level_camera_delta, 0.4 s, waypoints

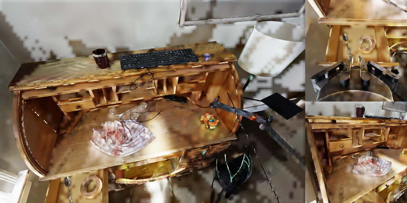R -438 877 67, -10 87 48, 97 -1 22, 20. Camera 1054, 0 74 67, 100 1 0

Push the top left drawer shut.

R561502445505517502500
